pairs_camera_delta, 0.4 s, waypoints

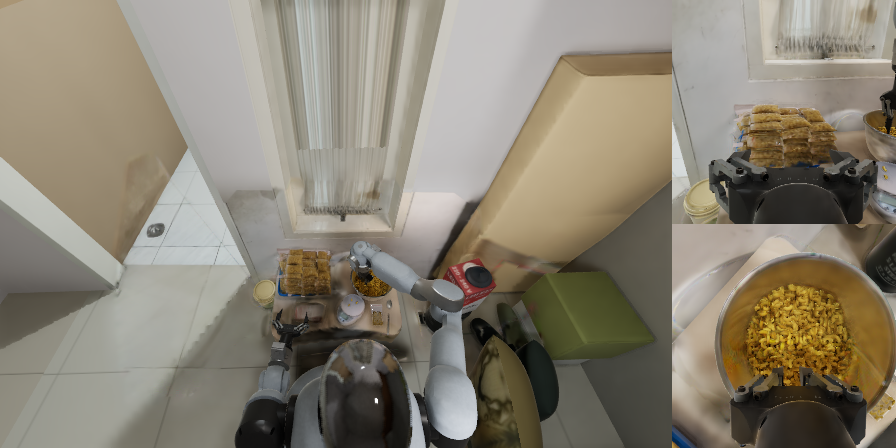R 138 282 1361, 11 56 82, 68 56 -48, 20. L -171 358 1174, 11 -54 83, 99 9 -7, 102. Camera 1312, -2 -64 -77

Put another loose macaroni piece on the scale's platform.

R: position x=+6 y=+18 z=+28 rotation rx=-0.7 ry=+0.7 rz=+1.1 grip=+1
